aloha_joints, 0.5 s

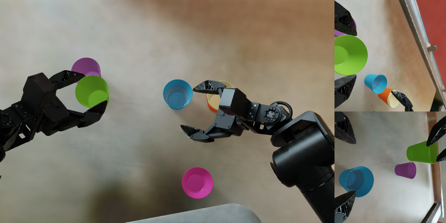R joints -9 -35 33 -112 -5 31 46, 382 -11 118, 19 77 -61, 97 -24 1, 92. L joints 25 49 9 -136 36 47 -19, 390 204 196, 57 -53 -62, -68 -73 0, 77. Camera 186 16 1046, 19 2 -98, 9 -100 0
[0.432, 0.853, 0.161, -2.379, 0.624, 0.812, -0.329, 0.83, -0.151, -0.608, 0.578, -1.947, -0.089, 0.547, 0.810, 0.99]

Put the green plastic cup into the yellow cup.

[0.153, 0.787, -0.131, -2.405, 0.612, 0.962, -0.224, 0.70, 0.141, -0.730, 0.459, -2.155, -0.095, 0.505, 0.731, 0.99]
